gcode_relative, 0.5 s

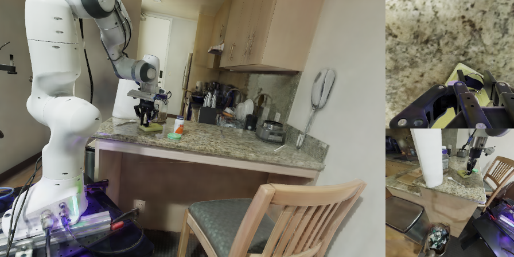R 439 197 39, 0 0 -100, -45 89 0, 29. Camera -195 -659 345, 74 61 -27, 66 -73 16

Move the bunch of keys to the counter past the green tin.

G91 G1 X19.2 Y-6.1 Z66.8 A0.0 B0.0 C0.5 S0.0
